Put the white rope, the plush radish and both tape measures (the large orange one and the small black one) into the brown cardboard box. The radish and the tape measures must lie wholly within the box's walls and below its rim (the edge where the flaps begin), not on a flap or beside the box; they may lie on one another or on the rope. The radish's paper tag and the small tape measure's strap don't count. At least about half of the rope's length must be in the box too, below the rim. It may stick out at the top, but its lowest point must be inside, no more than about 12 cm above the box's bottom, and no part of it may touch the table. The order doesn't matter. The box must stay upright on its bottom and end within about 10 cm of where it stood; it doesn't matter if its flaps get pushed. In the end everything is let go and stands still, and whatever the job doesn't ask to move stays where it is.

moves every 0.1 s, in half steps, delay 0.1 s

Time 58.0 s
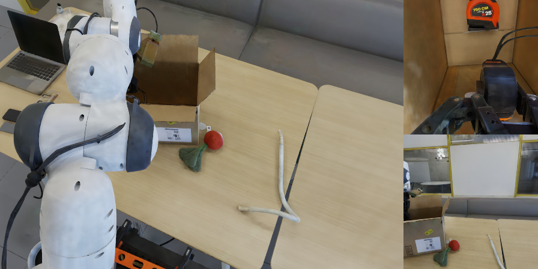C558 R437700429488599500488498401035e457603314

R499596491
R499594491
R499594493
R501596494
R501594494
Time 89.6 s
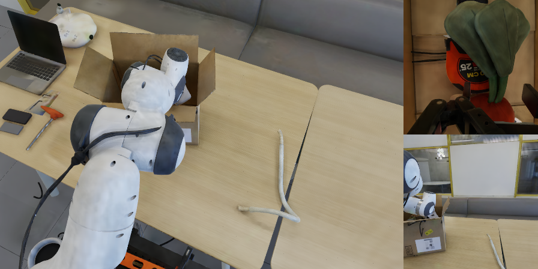C558 R463744433475596510511493599062e468621324

R500400500
R498366495
R496346490
R495338485
R502340481
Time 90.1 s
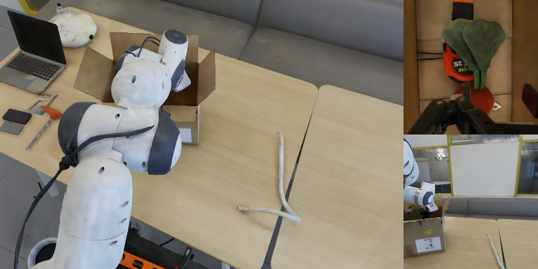C558 R463724436475596511509491599062e466613320

R507346479496502500500
R526356474496496500500
R545362471496492498500
R566372467497486497500
R580378465500480496500
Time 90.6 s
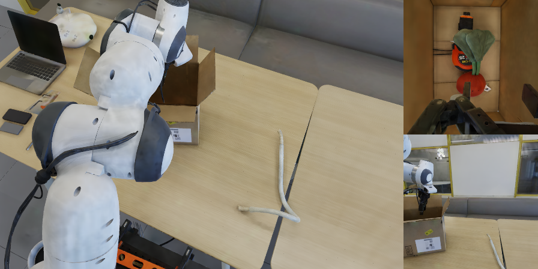C558 R466694433476596510506491599062e464601311

R594388462501474494500
R602394461501472492500
R609406459501468492500
R613418459500468489500
R609438464500468489500
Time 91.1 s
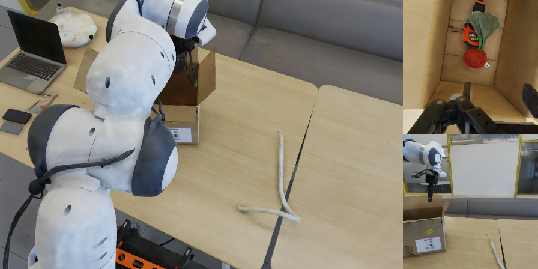C558 R483671426477597509490489599062e467596304

R605456467498470488500
R595470471498474488500
R595484471498474488500
R599492472497472488500
R599500472497472488500
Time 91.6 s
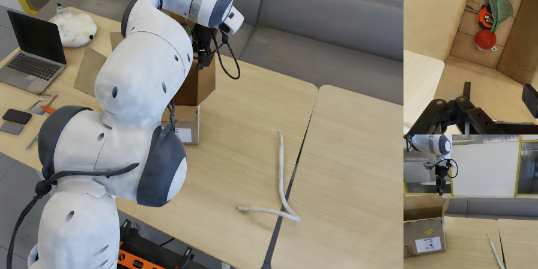C558 R500661419479598507472488595062e471596302

R602510474497472488500
R606520476498472488500
R603526477496472490500
R602536476496472490500
R602542476496470490500
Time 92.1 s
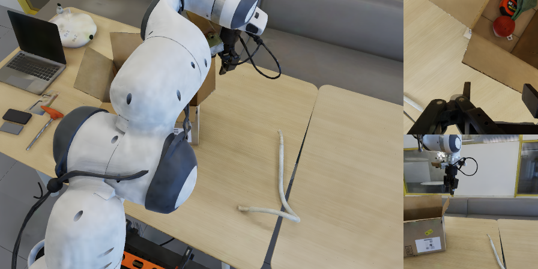C558 R516661413483599504455489589062e475597301

R596546478496472490500
R594554477496472490500
R593560476496472490500
R589562479498472490500
R590568482498472488500
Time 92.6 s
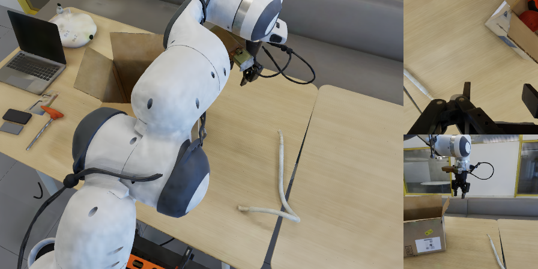C558 R530668407486599500440491579062e480600302

R590574484500472489500
R584576486500474489500
R581582484500474489500
R577586483500474489500
R571586482498474488500
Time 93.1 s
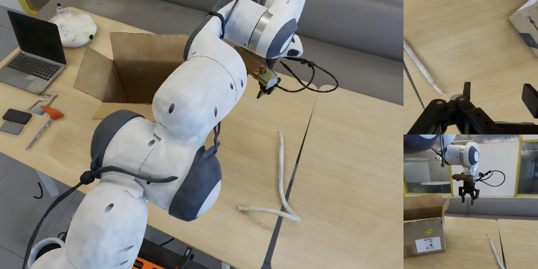C558 R543680403488599498427492568062e485604303

R570590480498474490500
R568592479498474490500
R567590481499476491500
R568592479499474491500
R568592479499474491500
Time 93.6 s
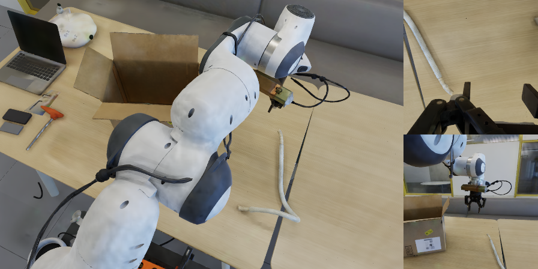C558 R553694399490599497418493556062e490609303

R565590480499474491500
R565592480499474491500
R565594480499474491500
R562590481499474491500
R562592481499474491500
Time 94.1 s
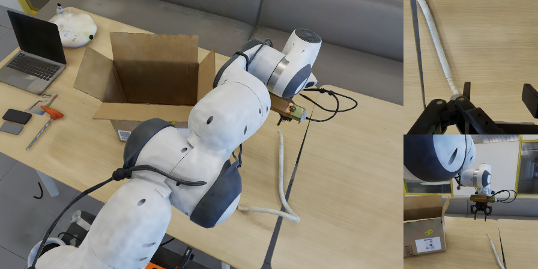C558 R562708394491600496410494543062e495615304

R562594481499474491500
R562590483499474491500
R564592484499474493500
R565592486499474493500
R566588489499476491500
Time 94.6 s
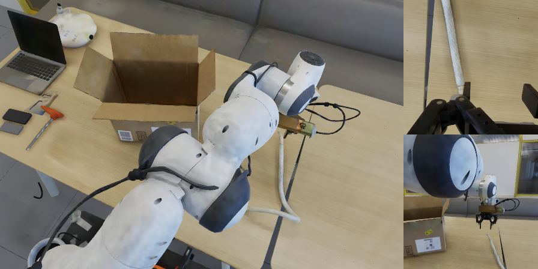C558 R570723389493600494405495529062e500621304

R556568496501482492500
R548560499501484492500
R546552500501484492500
R541548500499486491500
R539546499499488493500
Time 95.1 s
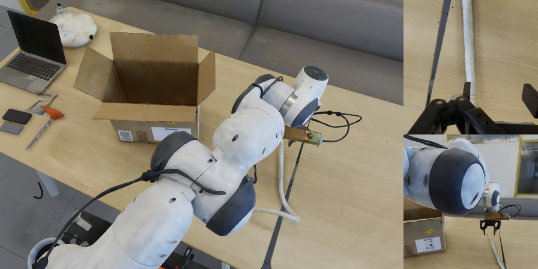C558 R575733387494600494402495519062e503628305

R537542500499490493500
R537540500499490493500
R535536500499490493500
R533534499499492493500
R531534498499492493500
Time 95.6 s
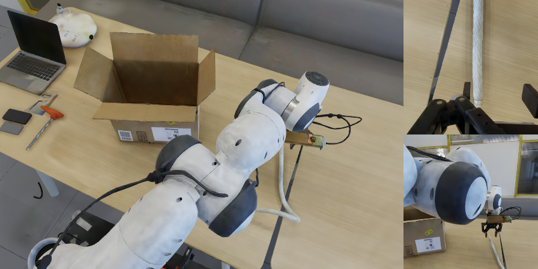C558 R578738386494600494401495514062e505633306

R529532497499492493500
R527528498499494493500
R524522499499496493500
R523518501499496493500
R523516501499496493500
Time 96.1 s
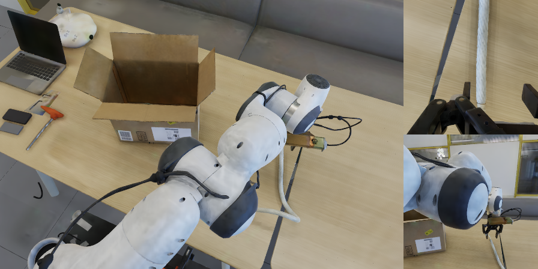C558 R579740386494600494401495512062e505635306

R522518500499498493500
R517516501
R512514503
R507506503
hold
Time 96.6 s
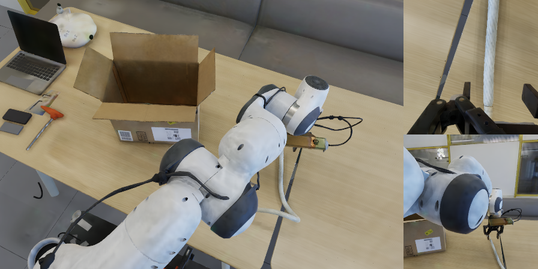C558 R582742386497600493401498511062e506637306

hold
R497496501
R496498500
R494500499
R494500499
R494500499
R494500499
R494500499
R494500499
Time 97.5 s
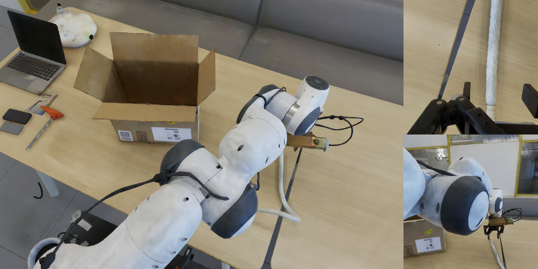C558 R583742386498600493401498511062e506638306

R496500498
R497498497
R497498497
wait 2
R499496497
R501496498
R501496498
R501502498500500500488
R501510498502500501488
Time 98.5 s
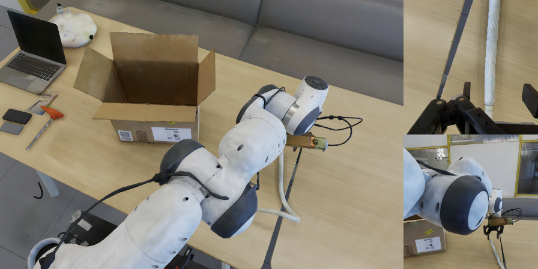C558 R582742386497600493401498511061e506638306

R502516496502500501491
R502520496
R503518497
R503520499
R504522500
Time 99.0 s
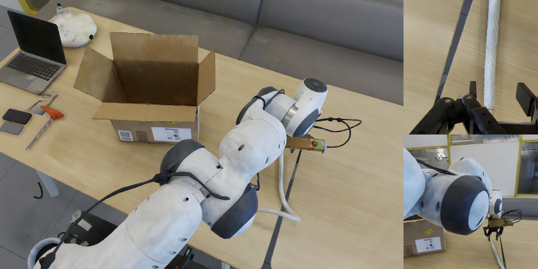C558 R582744385497600493401498511050e506638306

R504526500
R506528501
R506526502
R507528503
R507530503
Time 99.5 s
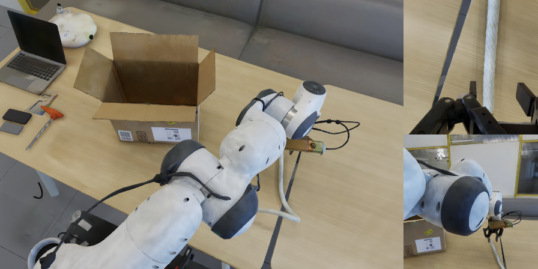C558 R581746385497600493401498511050e506638306

R508532501
R510534502
R510530502
R510530502
R512530503
